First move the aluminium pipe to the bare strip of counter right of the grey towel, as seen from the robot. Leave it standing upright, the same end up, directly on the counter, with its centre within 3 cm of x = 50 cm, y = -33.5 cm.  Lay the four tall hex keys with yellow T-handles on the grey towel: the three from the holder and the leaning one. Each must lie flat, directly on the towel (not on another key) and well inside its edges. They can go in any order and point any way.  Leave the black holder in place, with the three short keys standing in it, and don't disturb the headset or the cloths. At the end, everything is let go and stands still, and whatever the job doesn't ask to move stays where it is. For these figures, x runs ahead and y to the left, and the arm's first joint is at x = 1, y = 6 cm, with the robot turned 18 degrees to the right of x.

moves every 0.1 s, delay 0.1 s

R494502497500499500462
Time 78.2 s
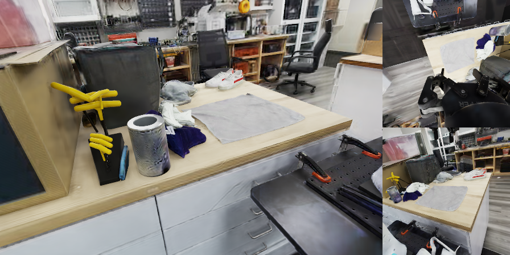C527 R614487438471596502406472481088e630426317

R488504494500498499462
R473508488501496498465
R460511482501494498475
R444515474502493497486
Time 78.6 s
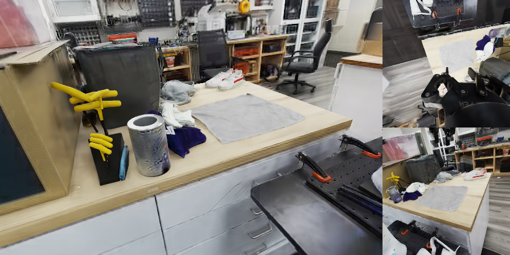C527 R612488437472596501406472479064e630426317

R434518467503492497500
R427520462503491496500
R425521460503491496500
R425521459503491496500
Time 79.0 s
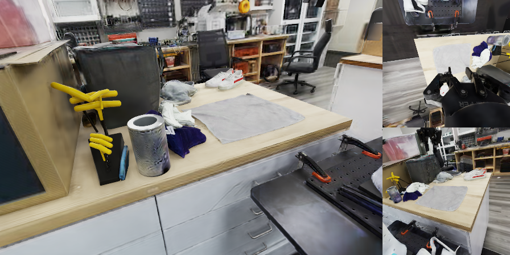C527 R590494428476597498408477467050e629427313

R425522460503491497500
R426522461503491497500
R426522462503492497500
R426522463502492497500
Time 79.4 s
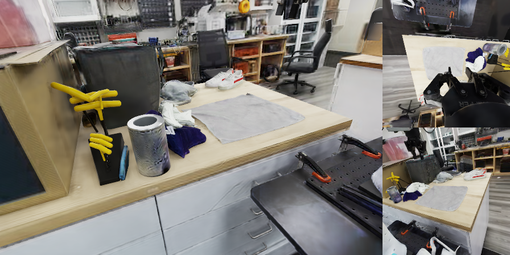C527 R569501418481598498411482457050e629428310

R426523464502491497500
R425525466502491497500
R424526467501491496500
R424528468501491496500
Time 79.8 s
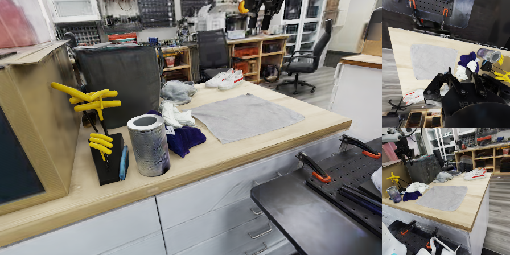C527 R543508405486599499417487446050e626427313

R423528469500491496500
R421528471500492496500
R420529472500492496500
R420531473500491496500
